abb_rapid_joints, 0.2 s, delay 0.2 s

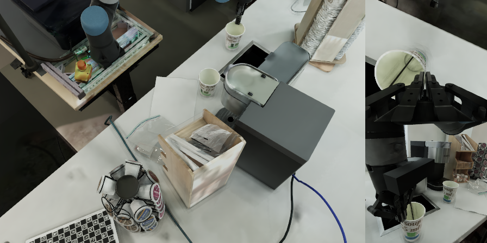R joints -145 -68 87 -107 -97 193, 453 442 129, 5 -12 -99, -37 92 -12, 4. Camera 935 -486 1105, -30 35 -89, 75 66 1
MoveAbsJ [-145.1,-67.8,86.8,-107.4,-97.1,193.2], vmax, fine, tool0;
g_MoveTo 4.1;

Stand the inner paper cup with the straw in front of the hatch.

g_MoveTo 19.1;
